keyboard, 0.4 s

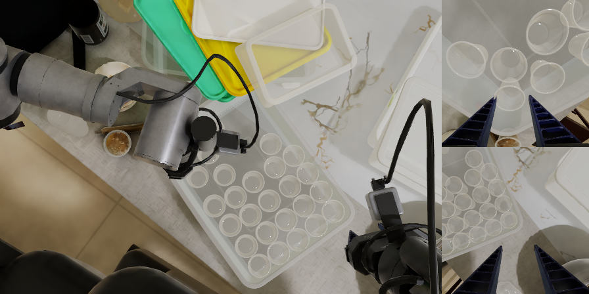R 251 814 -6, -9 93 36, 97 -1 25, 50. L -77 922 145, 3 100 -1, -6 -1 -100, 51. Camera 965, 0 99 17, 100 0 0

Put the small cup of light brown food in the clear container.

R> x1 L> a38 r50 w7 q2 z17
